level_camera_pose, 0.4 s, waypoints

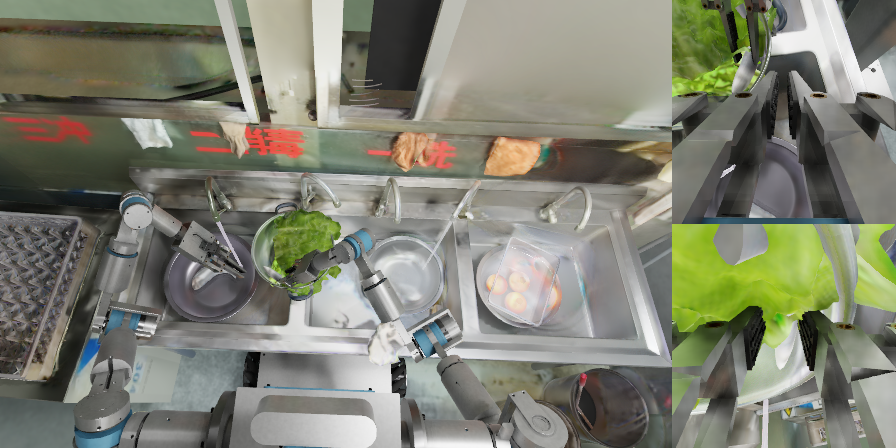R -148 1226 368, -52 85 7, -39 -16 -91, 24. L -266 1104 346, 55 80 -23, -27 -9 -96, 8. Camera 1277, 2 91 42, 100 -2 0
R463806342448585507461484409024 L433776337555580477473491404008

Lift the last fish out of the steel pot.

R463806342448585507461483409007 L433776337555580477473491404006
